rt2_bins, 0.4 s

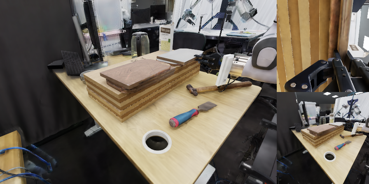R 537 -148 147, 99 10 1, -1 0 100, 15. Camera 164 513 357, 70 -51 -50, -61 -79 -4

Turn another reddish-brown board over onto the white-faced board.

0 128 128 128 129 128 127 98
